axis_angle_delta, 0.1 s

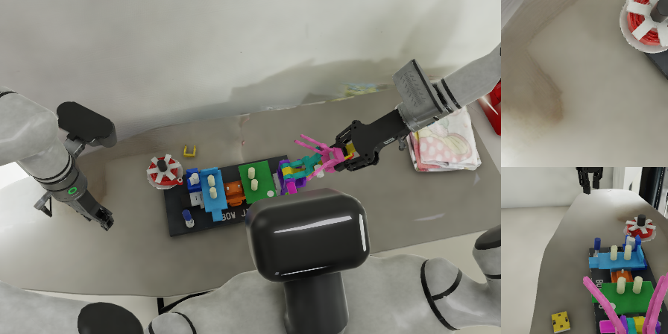R 299 -158 169, -2 75 -66, 100 2 0, 33. L 279 304 133, 0 0 -100, -64 -77 0, 33. Camera -61 85 870, 47 -9 -88, -20 -98 0

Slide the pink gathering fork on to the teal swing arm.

right position: 0.5 -0.1 0.0; rotation: -0.55 -0.41 0.72 0.1; gripper: 0.0
left position: 0.0 0.0 0.0; rotation: 0.39 -0.77 0.51 0.1; gripper: 3.4
